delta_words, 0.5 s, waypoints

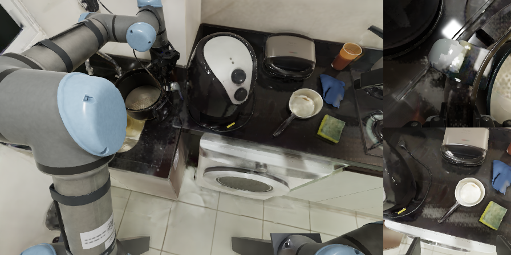R 400 346 283, -1 88 47, 100 0 2, 87. L -114 679 589, 5 99 -13, -85 -3 -53, 30. Camera 773, 0 89 45, 100 0 0

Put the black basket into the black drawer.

R open 1 L down 11 near 1 tipaway 0 close 30
